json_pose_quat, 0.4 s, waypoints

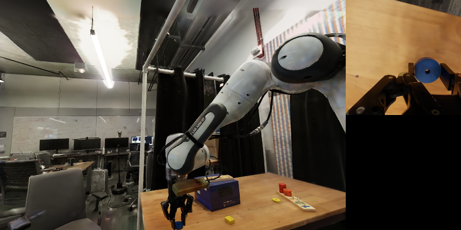R 482 258 50, 0 0 -100, -9 100 0, 37. Camera -63 498 392, 91 -40 14, -39 -92 -4
{"arm": {"position": [0.482, 0.258, 0.050], "rotation": [0.003, -0.045, 0.999, 0.002], "gripper": 0.037}}

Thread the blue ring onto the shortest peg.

{"arm": {"position": [0.425, 0.213, 0.138], "rotation": [-0.002, -0.049, 0.999, 0.000], "gripper": 0.000}}
